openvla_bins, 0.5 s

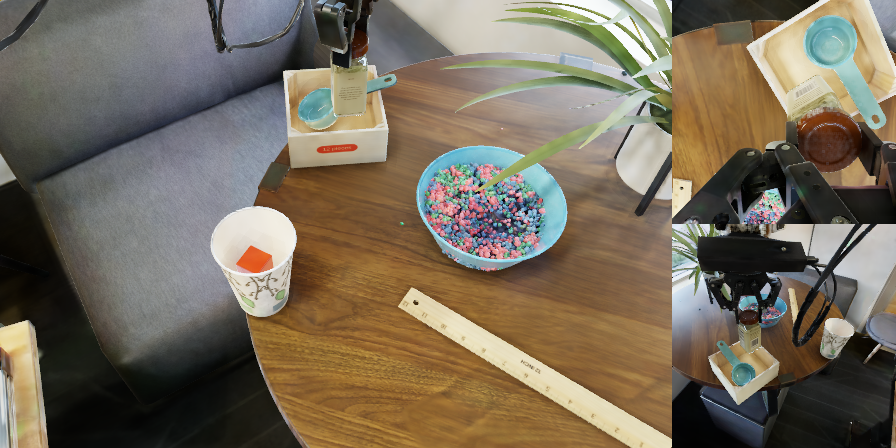R 17 -211 745, -1 60 80, 42 -73 55, 46. Camera 639, 0 -60 -80

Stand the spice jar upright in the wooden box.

128 128 128 128 128 128 20
